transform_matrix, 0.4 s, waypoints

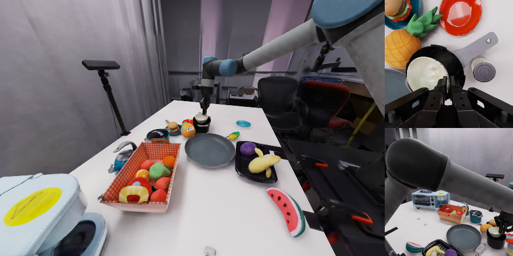R 684 -276 125, 2 15 -99, -23 -96 -15, 5. Camera 532 434 427, 27 -82 -50, -95 -31 0
matrix: 0.973 -0.230 0.025 0.684 -0.231 -0.962 0.146 -0.276 -0.010 -0.148 -0.989 0.125; gripper: 0.005

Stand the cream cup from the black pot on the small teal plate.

matrix: 0.973 -0.220 0.075 0.681 -0.233 -0.923 0.307 -0.286 0.001 -0.316 -0.949 0.152; gripper: 0.000
